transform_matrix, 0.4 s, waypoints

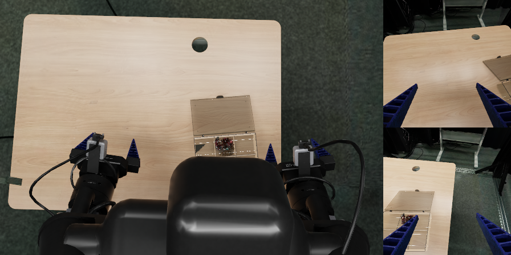R 244 -228 208, 81 10 -57, 15 -99 3, 103. L 246 226 202, 81 -11 -57, -12 -99 1, 103. Camera 90 21 1403, 16 0 -99, 3 -100 0
right matrix: 0.564 0.148 0.812 0.244 0.112 -0.988 0.102 -0.228 0.818 0.033 -0.574 0.208; gripper: 0.103
left matrix: 0.571 -0.121 0.812 0.246 -0.061 -0.993 -0.105 0.226 0.819 0.010 -0.574 0.202; gripper: 0.103

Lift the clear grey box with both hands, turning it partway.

right matrix: 0.654 0.145 0.742 0.257 0.119 -0.989 0.088 -0.230 0.747 0.031 -0.664 0.197; gripper: 0.080
left matrix: 0.638 -0.098 0.764 0.261 -0.048 -0.995 -0.088 0.227 0.768 0.019 -0.640 0.191; gripper: 0.081
